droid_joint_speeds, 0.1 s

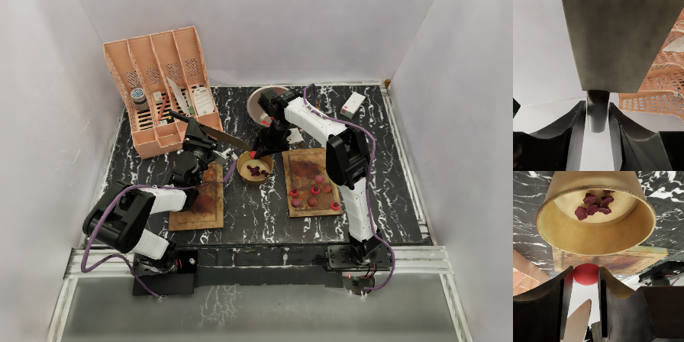R joints 33 126 111 -72 -16 109, 339 3 111, -9 25 -96, -97 -24 3, 26. L joints -27 84 22 64 -17 108, 379 205 230, 99 -16 5, 9 29 -95, 22. Camera -203 23 971, 48 -1 -88, -4 -100 -1

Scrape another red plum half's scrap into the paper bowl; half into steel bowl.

[0.00, -0.02, -0.03, 0.03, -0.01, 0.01, 0.74, 0.01, 0.02, -0.01, 0.02, 0.01, 0.00, 1.00]
